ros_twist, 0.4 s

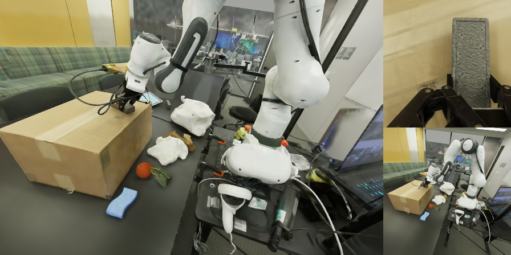R 638 42 292, 44 -9 -89, -19 -98 0, 49. Camera 193 564 614, 17 -83 -53, -95 -29 15

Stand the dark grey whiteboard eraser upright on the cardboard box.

twist: {linear: {x: -0.001, y: 0.000, z: 0.000}, angular: {x: 0.00, y: 0.00, z: 0.00}}
gripper: {position: 0.009}
